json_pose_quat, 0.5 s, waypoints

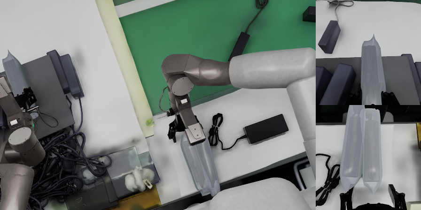R 287 -15 20, -50 2 -87, 4 100 0, 69. L 561 418 131, 79 5 -61, 6 -100 0, 32. Camera 141 131 1255, 21 -7 -97, -33 -94 0
{"right": {"position": [0.287, -0.015, 0.020], "rotation": [0.259, -0.018, -0.966, -0.005], "gripper": 0.069}, "left": {"position": [0.561, 0.418, 0.131], "rotation": [0.012, -0.897, -0.028, -0.442], "gripper": 0.032}}

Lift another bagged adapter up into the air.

{"right": {"position": [0.272, -0.014, 0.020], "rotation": [0.259, -0.016, -0.966, -0.005], "gripper": 0.070}, "left": {"rotation": [0.012, -0.897, -0.027, -0.441], "gripper": 0.000}}
